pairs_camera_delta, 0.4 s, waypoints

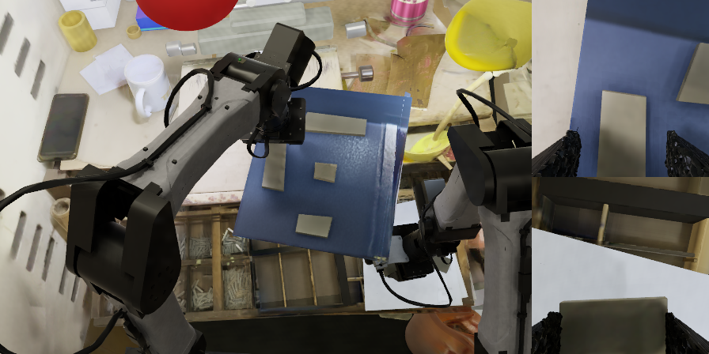R 258 176 1022, -32 40 86, -22 -91 35, 60. L 17 -78 820, 10 12 99, 99 3 -10, 50. Camera 816, -8 -51 -86

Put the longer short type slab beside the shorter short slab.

R: position x=+24 y=+18 z=-68 rotation rx=-6.4 ry=+6.6 rz=+7.6 grip=-41 | L: position x=-47 y=+1 z=-33 rotation rx=+1.0 ry=+0.3 rz=+0.0 grip=+1
